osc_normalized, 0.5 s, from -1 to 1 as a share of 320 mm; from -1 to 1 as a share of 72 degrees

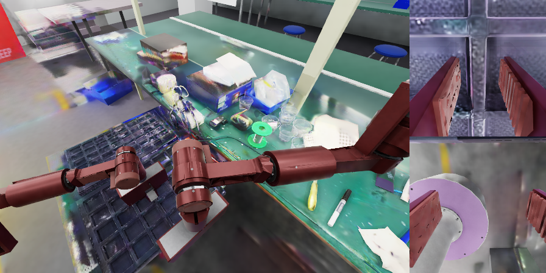R 390 29 10, 5 4 -100, 64 -76 0, 64. L 550 219 -126, -1 0 -100, -64 77 1, 27. Base. Camera 293 -1 544, 65 0 -76, 0 -100 -1

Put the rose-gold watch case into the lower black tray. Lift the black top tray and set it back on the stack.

[0.000, 0.000, 0.000, 0.000, 0.000, 0.000, -0.40, -0.001, 0.001, 0.236, 0.001, 0.000, 0.000, -0.39, 0.000, 0.000, 0.000]
